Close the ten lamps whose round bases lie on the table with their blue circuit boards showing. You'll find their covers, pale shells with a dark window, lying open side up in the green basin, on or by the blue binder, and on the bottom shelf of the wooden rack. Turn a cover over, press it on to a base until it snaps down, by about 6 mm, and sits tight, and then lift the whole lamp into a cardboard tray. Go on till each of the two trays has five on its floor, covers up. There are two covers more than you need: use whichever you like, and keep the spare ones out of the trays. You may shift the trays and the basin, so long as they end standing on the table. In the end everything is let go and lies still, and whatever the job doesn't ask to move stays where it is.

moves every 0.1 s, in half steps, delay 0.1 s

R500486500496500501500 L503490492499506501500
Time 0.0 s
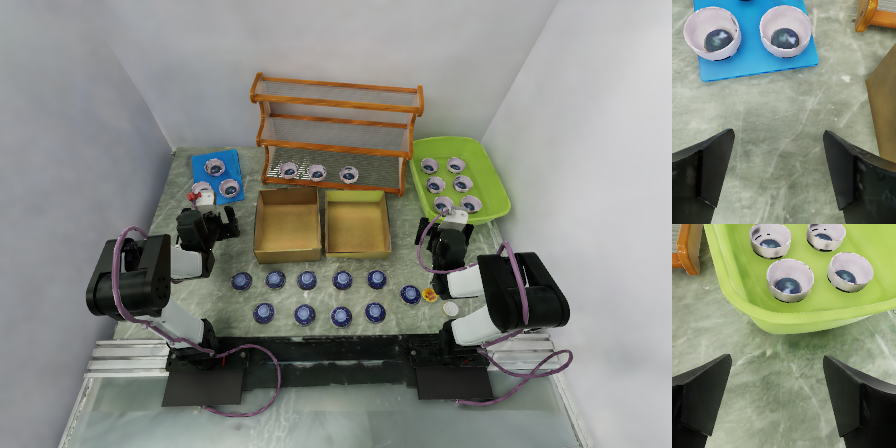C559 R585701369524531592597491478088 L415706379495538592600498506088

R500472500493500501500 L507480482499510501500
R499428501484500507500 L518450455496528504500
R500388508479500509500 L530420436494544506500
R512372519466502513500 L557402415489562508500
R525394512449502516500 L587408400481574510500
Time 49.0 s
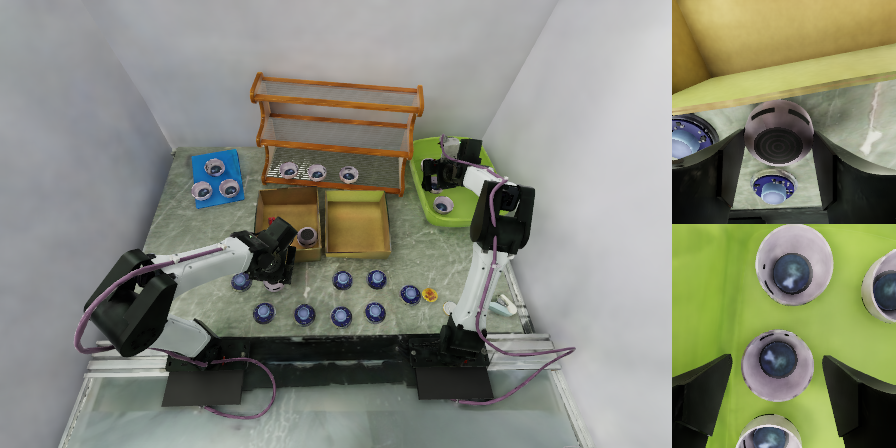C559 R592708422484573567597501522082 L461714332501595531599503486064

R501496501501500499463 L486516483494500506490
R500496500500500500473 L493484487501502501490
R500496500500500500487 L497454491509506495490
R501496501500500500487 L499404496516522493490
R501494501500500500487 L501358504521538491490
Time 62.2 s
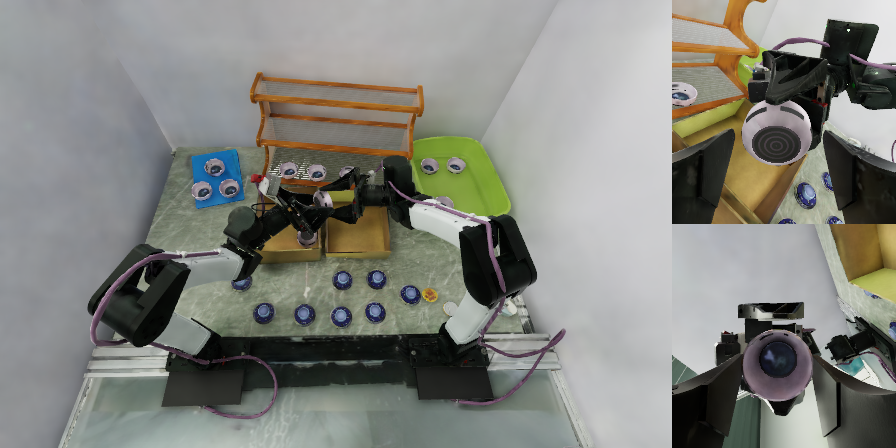C559 R496662365404522518512587452064 L497658363577482561548454426087

hold
hold
hold
L500502500500500500463
L499500501500500500463
L499500501500500500473
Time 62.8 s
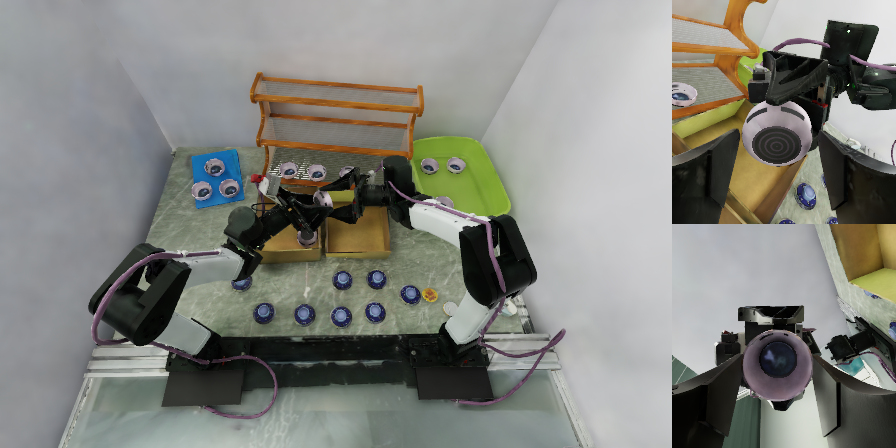C559 R496662365404522517512587452064 L497659363577482562549453426064

L500500500500500500486
L501500499500500500486
L501500499500500500486
R501500501500500500525
R501500501500500500525
R513502507501500499521 L492500494
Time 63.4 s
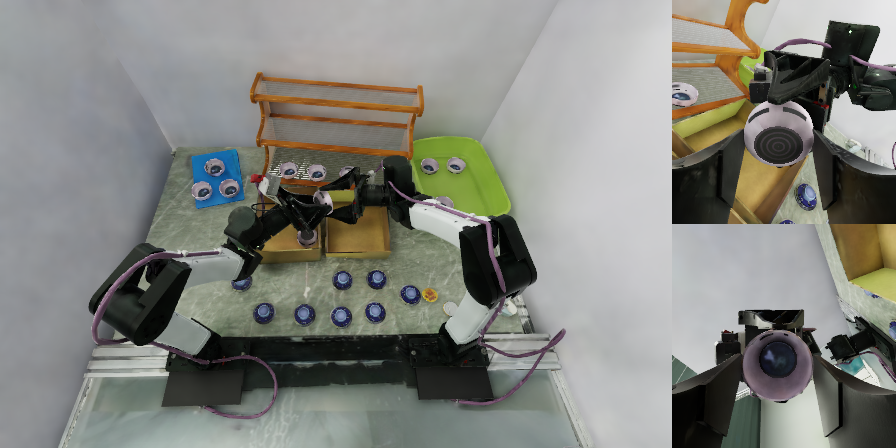C559 R496662365404522517512587452086 L497659363577482562549453426064

R522504512 L482500487
R555510522509496492500 L468510464491500514490
R586516531516494485500 L459522437483500525490
R624524539530488471500 L455546402468498550490
R646532537539480460500 L460578380455498571490
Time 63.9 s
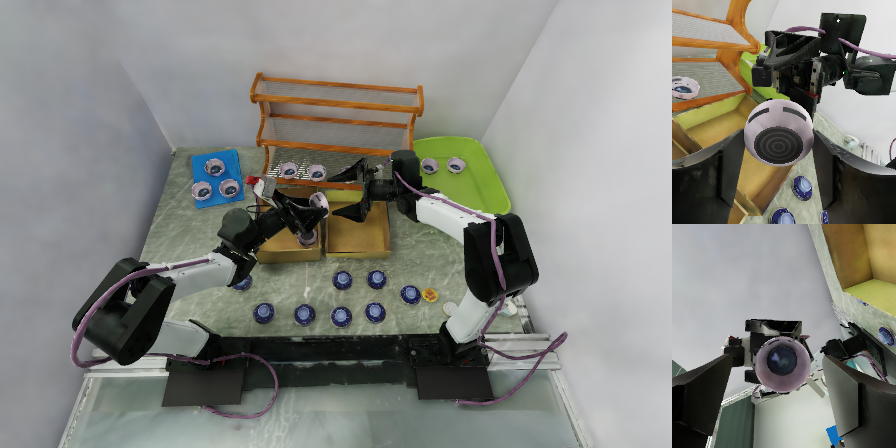C559 R507662373406527522516590459087 L493654356577487562551454427064

R659542527545474451500 L467632365436494595490
R665554516545468446500 L470672359423492613490
R667564503545466443500 L461688352415488628490
R666566499544466441500 L442686336415486637490
R668562502546466439500 L424678329421484640490
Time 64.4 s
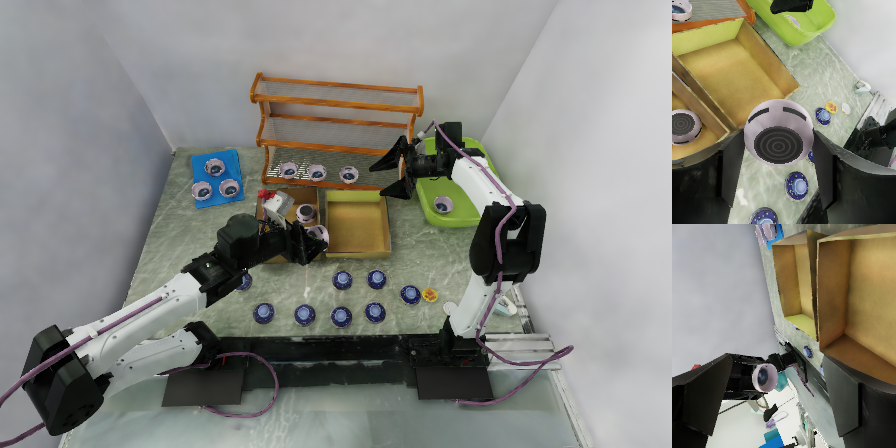C559 R539665387416548527548588492087 L495667333574538556568460438064

R670556506548468440500 L410672331425484639490
R668556513549468439500 L401672362438480623490
R665558516551468440500 L396658400453478601490
R655576520551470440500 L406626446473478567490
R644592523551470440500 L433594473488482539490
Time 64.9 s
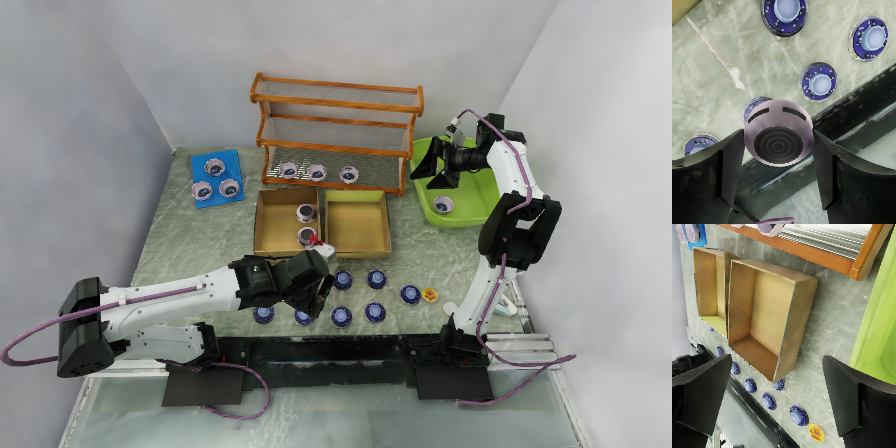C559 R571673394434565537575561525087 L488694308530590533585490449064

R627610525552472442500 L451570486497488523490
R613626528552472444500 L463556491498494516490
R590616524545476454500 L477534497501496510490
R577586528542480460500 L480524500501498507490
R555550528536486471500 L479520498501498510490
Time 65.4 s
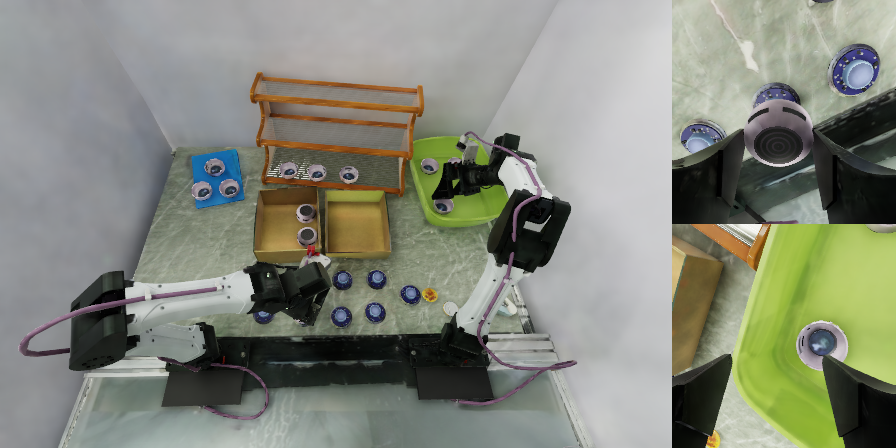C559 R591692397449572547583528548087 L485702307524592532588494452064

R536536521526490481500 L475520497500498511490
R520524509514494489500 L473518495500498511490
R511518500507496496500 L473518495500498511490
R506518494 L475516497500498511490
R503518489 L480510497500500508490
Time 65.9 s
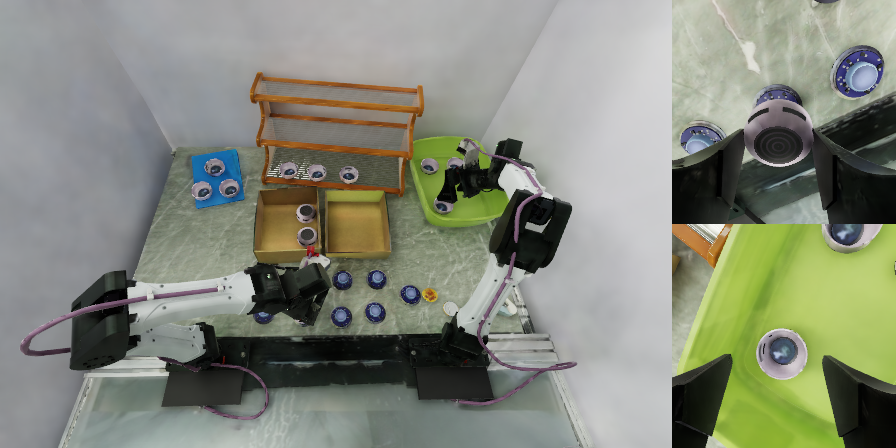C559 R595694401454571553583514553087 L483703307522592533588496453064

R500520486 L486506497500500506490
R500520486 L489504497
R499518484 L492502497
R499510490 L496500499
R496504496
